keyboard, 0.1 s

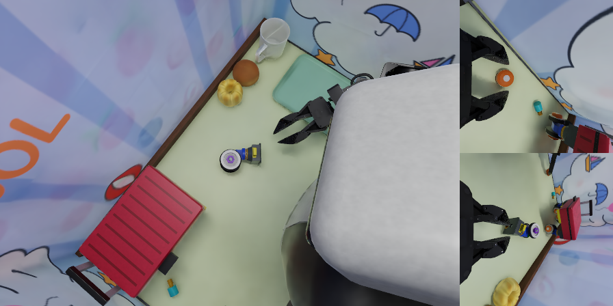R 148 764 211, -79 50 -35, -40 -1 92, 25. L -47 846 -336, -77 64 -4, -5 0 100, 61. Camera 871, 0 98 21, 100 0 0

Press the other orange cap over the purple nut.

L> f2 x4
